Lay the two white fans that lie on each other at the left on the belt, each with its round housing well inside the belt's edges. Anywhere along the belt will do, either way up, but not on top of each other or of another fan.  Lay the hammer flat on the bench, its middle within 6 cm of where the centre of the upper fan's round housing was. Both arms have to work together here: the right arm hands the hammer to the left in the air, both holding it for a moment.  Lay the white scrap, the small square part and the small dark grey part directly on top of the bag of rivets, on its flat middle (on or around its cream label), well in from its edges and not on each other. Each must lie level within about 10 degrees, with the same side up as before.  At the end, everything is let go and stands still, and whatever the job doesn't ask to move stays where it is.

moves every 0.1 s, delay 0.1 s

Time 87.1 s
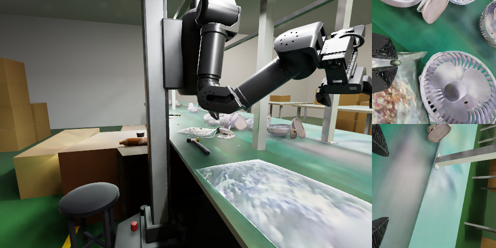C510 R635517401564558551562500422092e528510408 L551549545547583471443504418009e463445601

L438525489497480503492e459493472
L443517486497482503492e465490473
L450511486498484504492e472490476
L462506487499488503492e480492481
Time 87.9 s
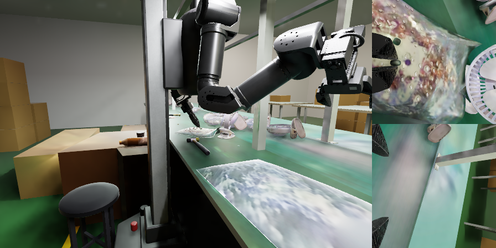C510 R635517401564558551562500422092e528510408 L522558540552585487475500403009e443441586

hold
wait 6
L500504500
L500508500
L500510500
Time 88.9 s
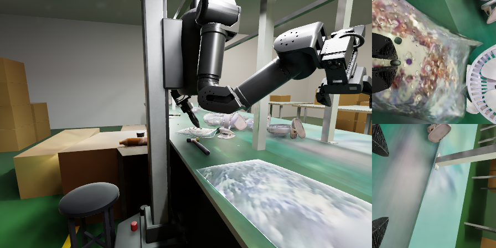C510 R635517401564558551562500422092e528510408 L522559539551585487475500403009e443441586

L501509499
L501508500
L501505500
L501502500500501500514
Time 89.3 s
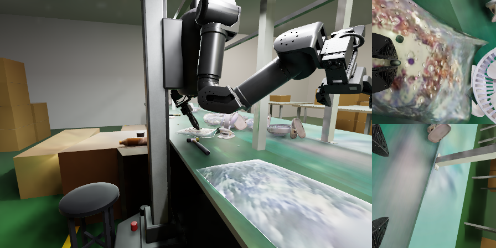C510 R635517401564558551562500422092e528510408 L522562539551585487475500403009e444444586

L501501500500501500512
L501500500500500499510
hold
hold
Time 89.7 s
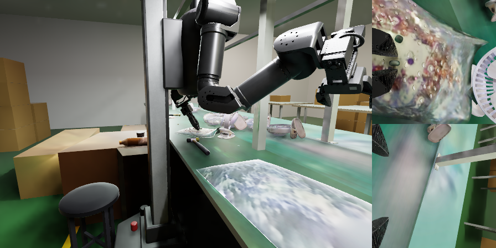C510 R635517401564558551562500422092e528510408 L522562539551585487475500403019e444444587

hold
hold
L500494500500500500506
L500488500500500500506
L501489500
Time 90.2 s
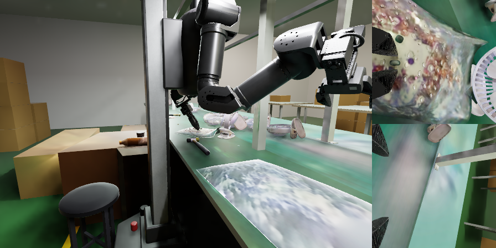C510 R635517401564558551562500422092e528510408 L522561539551585487475500403022e444443587

L500490500500500500506
L500487500500500500505
L500491500
L500497500
